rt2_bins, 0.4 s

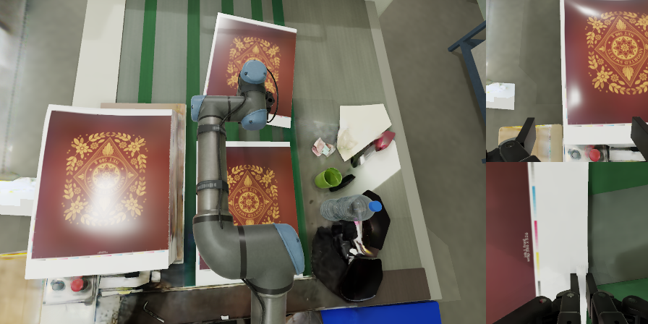R 880 -340 17, 0 -1 -100, -99 16 0, 8. L 373 266 440, 51 1 -86, -1 -100 -2, 88. Camera 451 -201 923, 25 -15 -96, -5 -99 14

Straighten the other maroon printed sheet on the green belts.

0 117 133 127 128 129 150 254 128 128 128 128 128 128 0
